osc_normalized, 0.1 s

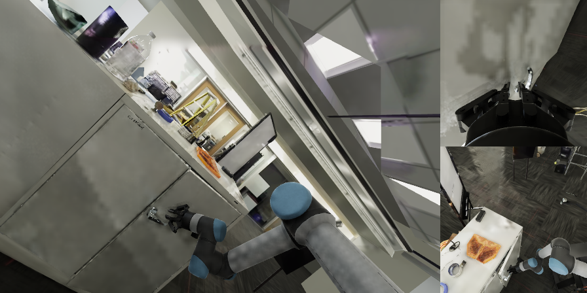R 758 -165 -273, 74 1 -67, -62 41 -67, 20. Camera 421 432 184, 59 -81 -5, -53 -43 73

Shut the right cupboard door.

[0.029, -0.011, -0.014, 0.001, -0.002, -0.020, 0.53]
